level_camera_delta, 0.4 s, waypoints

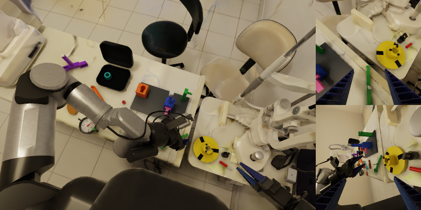R 304 628 -21, -59 33 74, 30 94 -18, 102. L 112 677 117, 71 68 20, 37 -12 -92, 68. Camera 786, 0 94 33, 100 0 0

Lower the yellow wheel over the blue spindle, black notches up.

R506503503502500500501 L588554437511533506501
